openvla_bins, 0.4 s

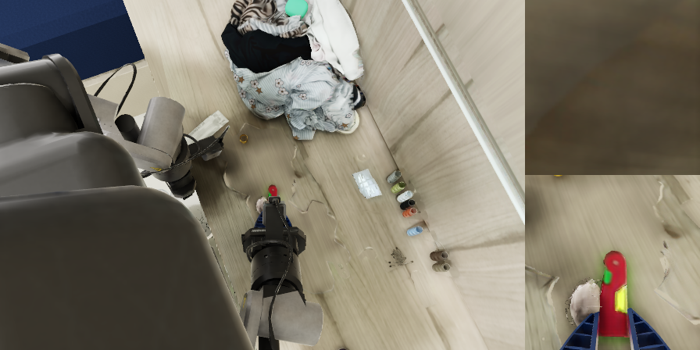R 21 85 902, -1 -51 86, 100 -2 0, 22. L -193 23 989, -4 32 95, 60 77 -24, 3. Camera 909, 0 -24 -97

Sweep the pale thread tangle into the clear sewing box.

95 116 131 127 119 90 0 128 128 128 128 128 128 0
